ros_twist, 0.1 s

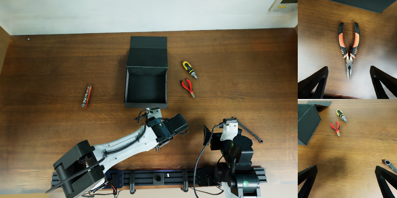R 189 -238 113, 82 8 -57, 6 -100 -5, 97. L 178 13 89, 25 5 -97, 17 -98 0, 74. Camera 23 35 914, 35 0 -94, -3 -100 -1

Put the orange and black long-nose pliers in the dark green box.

right_twist: {linear: {x: 0.000, y: 0.000, z: 0.000}, angular: {x: 0.00, y: 0.00, z: 0.00}}
right_gripper: {position: 0.097}
left_twist: {linear: {x: 0.006, y: 0.007, z: -0.027}, angular: {x: 0.00, y: 0.00, z: 0.00}}
left_gripper: {position: 0.073}
